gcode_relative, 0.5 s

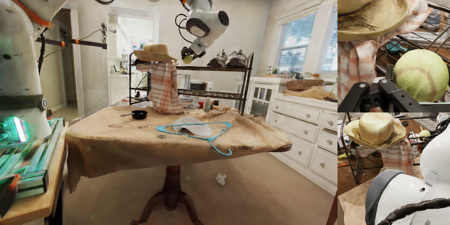R 763 201 367, 14 91 -39, 99 -15 0, 63. Camera 174 -644 256, 48 85 -24, 88 -48 6

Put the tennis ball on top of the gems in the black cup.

G91 G1 X-90.2 Y-30.7 Z-62.6 A-8.8 B1.7 C-9.6 S23.2
